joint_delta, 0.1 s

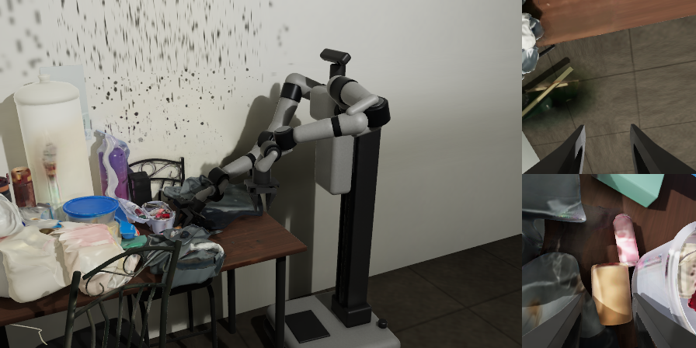R joints -20 -17 -17 -55 -19 41 2, 625 1 31, 67 5 -74, 41 -86 31, 39. L joints -47 80 -48 -118 -7 20 -74, 410 321 216, 0 0 -100, -100 8 0, 36. Camera 911 1702 867, -32 -88 -34, -94 34 0

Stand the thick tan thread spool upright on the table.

R492489517533486483498501 L500500500500500500500501
